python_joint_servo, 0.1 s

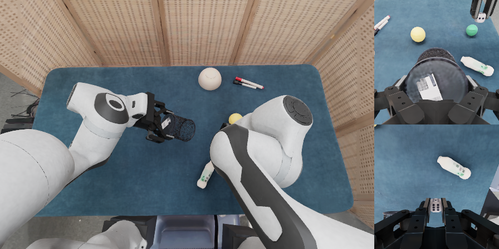R joints 7 -24 14 -156 35 132 34, 344 -60 223, -5 34 -94, -99 -13 0, 17. L joints -2 -9 0 -151 -63 129 82, 417 108 198, 8 -70 -71, -99 -14 3, 81. Camera 181 18 880, 34 5 -94, 11 -99 -1
right.servo_j([0.115, -0.412, 0.251, -2.720, 0.606, 2.300, 0.586])
right.gripper.move(0.017)
left.servo_j([-0.043, -0.150, 0.005, -2.634, -1.107, 2.244, 1.439])
left.gripper.move(0.081)

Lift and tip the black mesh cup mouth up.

right.gripper.move(0.000)
left.servo_j([0.000, -0.160, 0.111, -2.695, -1.258, 2.019, 1.663])
left.gripper.move(0.041)
